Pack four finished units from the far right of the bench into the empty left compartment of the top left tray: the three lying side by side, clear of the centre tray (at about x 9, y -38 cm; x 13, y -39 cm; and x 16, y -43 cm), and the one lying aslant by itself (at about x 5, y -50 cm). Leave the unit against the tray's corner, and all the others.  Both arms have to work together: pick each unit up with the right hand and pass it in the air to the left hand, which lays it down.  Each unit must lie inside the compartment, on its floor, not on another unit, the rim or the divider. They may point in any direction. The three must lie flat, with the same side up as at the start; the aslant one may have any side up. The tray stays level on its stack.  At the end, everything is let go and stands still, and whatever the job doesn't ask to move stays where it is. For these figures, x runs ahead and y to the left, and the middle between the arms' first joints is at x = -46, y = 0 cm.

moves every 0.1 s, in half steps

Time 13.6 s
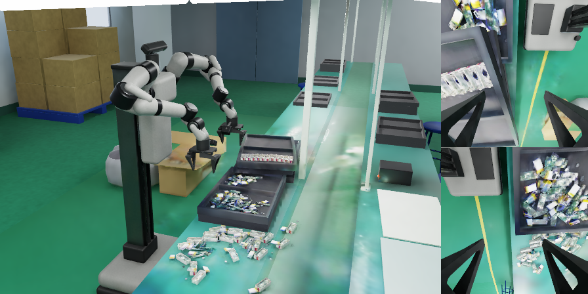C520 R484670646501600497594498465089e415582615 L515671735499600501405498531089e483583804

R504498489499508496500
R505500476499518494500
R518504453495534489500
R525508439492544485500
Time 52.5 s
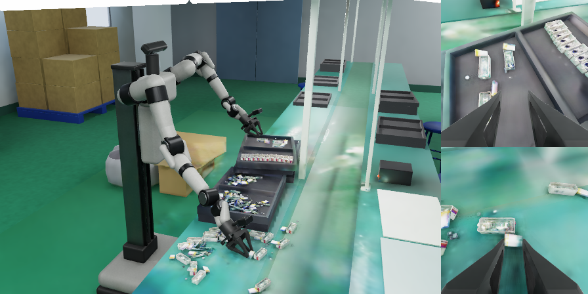C520 R529714562563562453441499419027e453642647 L555674778566562458446500416039e470578813

R500492502500500500491 L502474405497526495500
R501486504500498500491 L502476397495528495500
R502476508 L506476396496528493500
R496478511 L504478394496528493500
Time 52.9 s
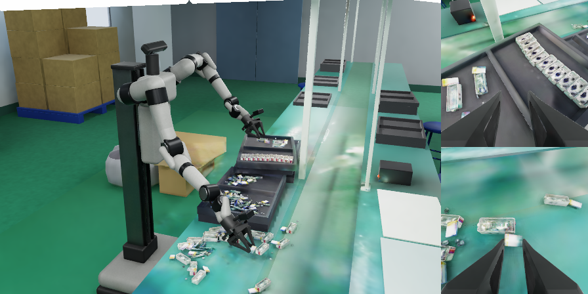C520 R531707561564560453442499419027e451646651 L556670757559558443430502429039e473581812

R498458517502496501490 L502482393494528493500
R501440522500492502490 L502482393494528493500
R507430539498484500490 L503486392496528493500
R511432557496478501490 L503486392494528493500
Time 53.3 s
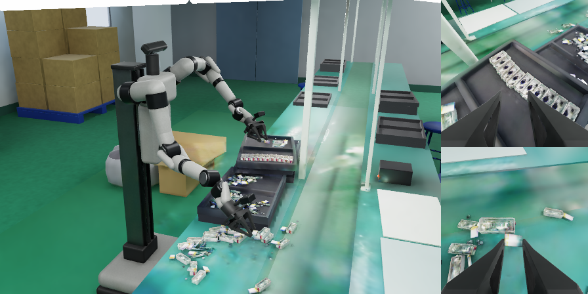C520 R532692566568559457448497414027e447652656 L556668738550554432418503442039e477586810

R511438580494476501490 L502486393494528493500
R510440596494474501490 L500490397496526493500
R515450616494472499490e444538523 L502492397496526493500
R514458622492472500490e443532518 L500492393497528495500
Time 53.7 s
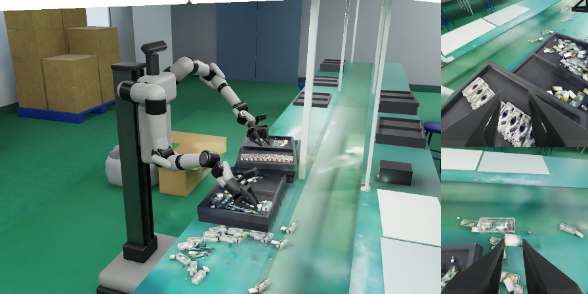C520 R538678587577556468466492406027e439659662 L556666717538550422409505459039e484594805

R509474627492474502490 L500492393497528495500
R509480627492476502490 L498492394494528493500
R510486631492476502490 L497496400494526493500
R510488629492476500490 L492502403497524495500
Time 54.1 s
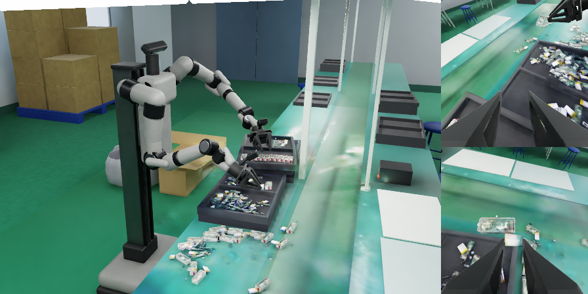C520 R542672616583553481485487402027e430663666 L555666697525547415403509477039e490603797

R510494629490476500490 L491502420497516497500
R509496627488478501490 L492500432497510497500
R513500626490478500490 L493502452
R515500626490478500490 L497502468
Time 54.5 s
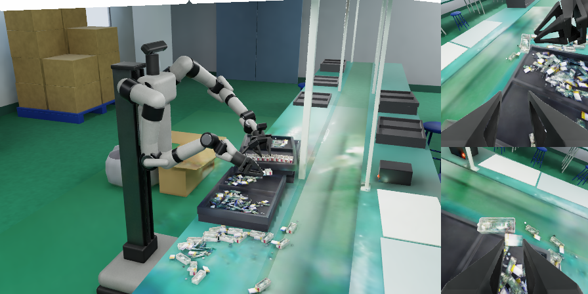C520 R546670644586551492503480402027e426664668 L553667685519545413402510484039e494608791

R518502613490482500490e496496493 L498500484
R519502600492484500490e507494494 L503500497
R518504568494492501490 L505500503
R515500548 L505500503
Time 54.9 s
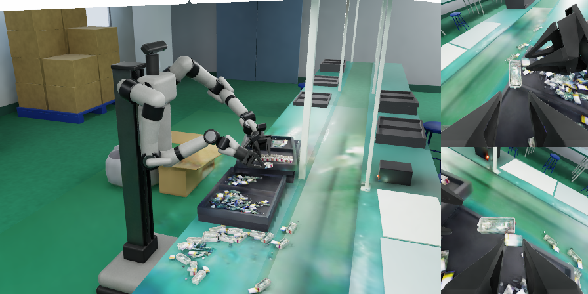C520 R550671663586551498513475404027e426664668 L552667683519545413402510484039e494609790

R508498517
R503496505 L504500501
R501498496
R501498494
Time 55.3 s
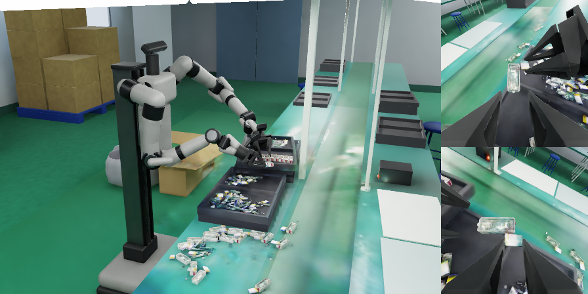C520 R550671665586551498513475404027e427664669 L553667684519545413402510483039e494609790

R501498494
R501498496
hold
hold
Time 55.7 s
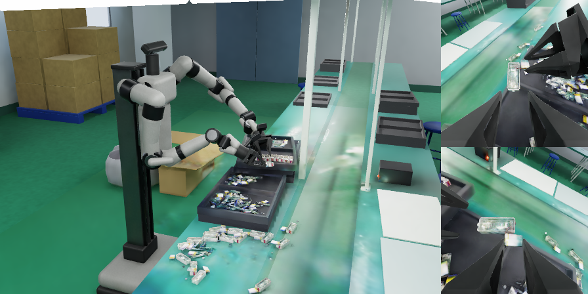C520 R550671665586551498512475404027e427664669 L553667684520545413402510483039e495609789

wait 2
L505510485499502504500
L511518469499502506500
L507516461499504504500
L499512461497504503500
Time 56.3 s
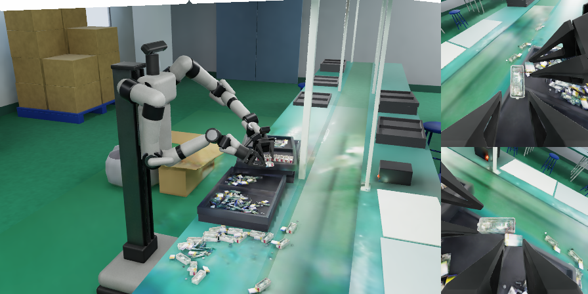C520 R550671665586551498512475404027e427664669 L556669679519545413402509484039e496612785

L500512473
L500512482
L497508486
L497504488
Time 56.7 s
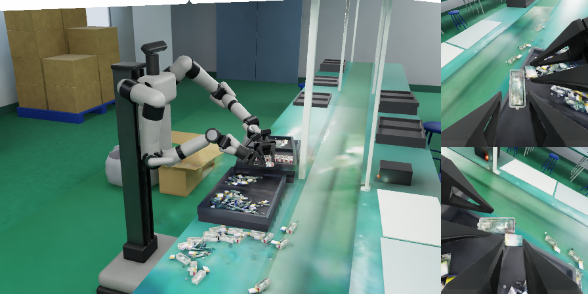C520 R550671665586551498512475404027e427664669 L556671675518545413402508484039e497614782

L496504493500502502476
L497504497500502502476
L498502499500500500487
L500502502500500500492
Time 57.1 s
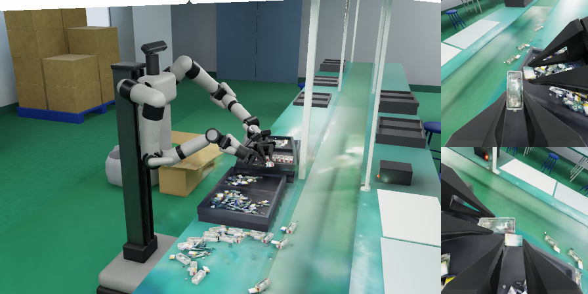C520 R550671665586551497512475404027e427664669 L556671674517545413401508485023e497615781

L500500502500500500492
L500500500500500500492
R498500500500498500515
R498500500500498500515
R485494497500500500511
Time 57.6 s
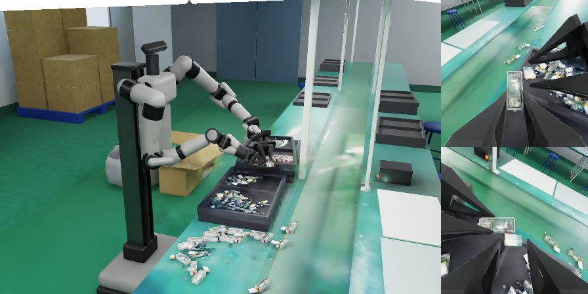C520 R550670664586551497512474404040e427664669 L556671674517546413401508485023e497615782

R472484496
R454476478 L505498519
R438480463 L509494537
R439484440 L512492575501486504490
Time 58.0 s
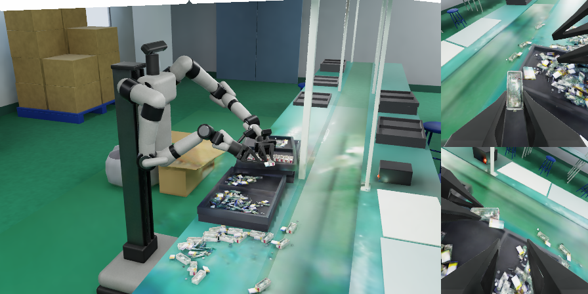C520 R540662656587549496511473404040e420664665 L558670682520546414402508482023e495611787

R450486434 L509488599501476506490
R463496449 L503490627504464507490
R476498467 L497500645507458511490
R487504487 L490502650507456513490
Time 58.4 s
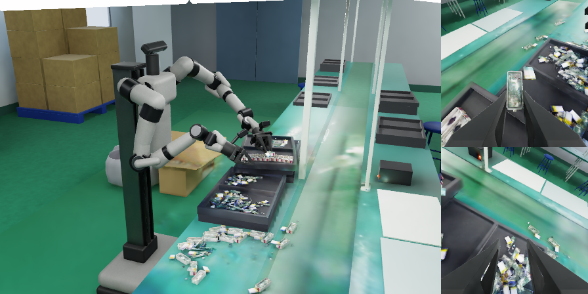C520 R536661648586550496511473404040e416664661 L558669705537550422409504459023e489602799

R495504497 L492500650507456511490
R497504505 L490500648506456509490
R497504503 L487504647507456511490
R497504503 L485508647507454511490
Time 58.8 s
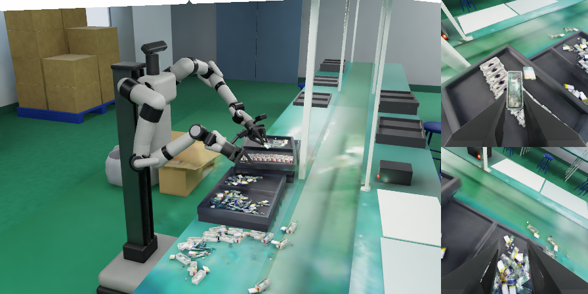C520 R535661648586551496511474404040e415664661 L556669734556556439426501433023e479589809

R497504505 L485508647507454511490
L485516645507454511490
L487520645506454509490
L491526627504464507490
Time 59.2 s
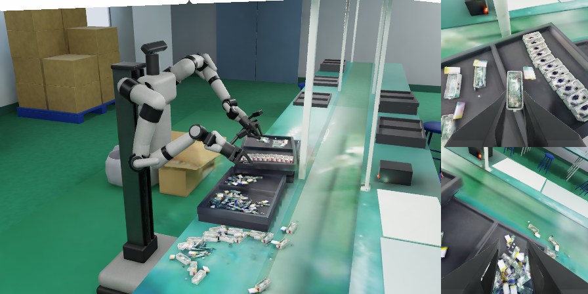C520 R535662648586551496511474404040e415664661 L554672762568562461449501414023e472581812

L496532614504474507490
L501532582501486504490
Re498496490 L500530551
Re497496488 L499520521
